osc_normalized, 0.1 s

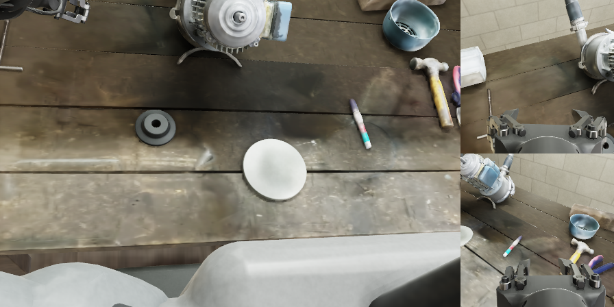R 308 -565 264, 71 41 -58, 57 -81 11, 50. L 536 315 274, 57 -18 -80, -31 -95 -2, 89. Camera 0 201 850, 42 -22 -88, -9 -98 20

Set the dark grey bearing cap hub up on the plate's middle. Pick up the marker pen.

[0.025, 0.031, -0.004, -0.046, -0.014, 0.053, 0.11, -0.056, -0.045, -0.056, 0.013, 0.008, -0.029, -1.00]
